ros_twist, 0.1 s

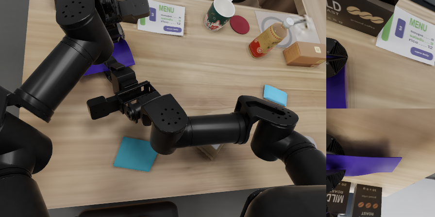R 536 140 31, 78 36 -51, 46 21 86, 23. L 639 95 39, 33 -38 -86, -94 -22 -26, 0. Camera 151 201 724, 31 -30 -90, -9 -95 29

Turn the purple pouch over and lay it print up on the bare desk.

right_twist: {linear: {x: -0.002, y: 0.002, z: -0.003}, angular: {x: 0.00, y: 0.00, z: 0.00}}
right_gripper: {position: 0.000}
left_twist: {linear: {x: -0.001, y: 0.001, z: 0.074}, angular: {x: 0.00, y: 0.00, z: 0.00}}
left_gripper: {position: 0.000}
